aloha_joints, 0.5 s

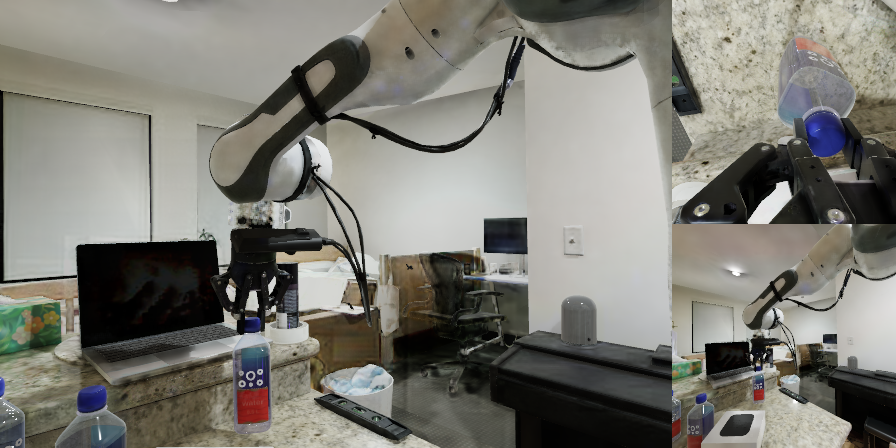R joints -5 6 8 -113 -4 128 19, 618 24 205, 14 -4 -99, 22 97 -1, 31. Camera 23 399 365, 72 -70 1, -70 -72 -1
[-0.084, 0.101, 0.140, -1.970, -0.073, 2.228, 0.336, 0.35]

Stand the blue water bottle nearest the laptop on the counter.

[-0.104, 0.073, 0.121, -2.081, -0.063, 2.339, 0.300, 0.00]
